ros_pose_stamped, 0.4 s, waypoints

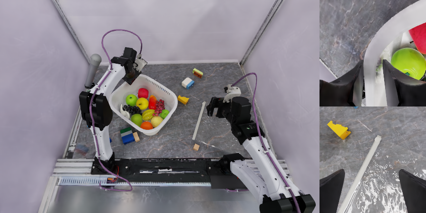R 276 -252 170, 86 14 -50, 9 -99 -12, 84. L 472 229 143, 47 5 -88, -56 -76 -34, 27. Camera -112 15 853, 50 3 -87, 1 -100 -3
right_pose: {position: {x: 0.2763, y: -0.2521, z: 0.1697}, orientation: {x: -0.865, y: -0.009, z: -0.497, w: 0.076}}
right_gripper: {position: 0.0838}
left_pose: {position: {x: 0.4724, y: 0.2293, z: 0.1427}, orientation: {x: -0.912, y: 0.331, z: -0.217, w: 0.108}}
left_gripper: {position: 0.0269}

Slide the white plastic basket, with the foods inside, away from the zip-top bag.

right_pose: {position: {x: 0.2764, y: -0.2520, z: 0.1699}, orientation: {x: -0.864, y: -0.009, z: -0.497, w: 0.076}}
left_pose: {position: {x: 0.4713, y: 0.2261, z: 0.1264}, orientation: {x: -0.911, y: 0.337, z: -0.218, w: 0.100}}
left_gripper: {position: 0.0560}
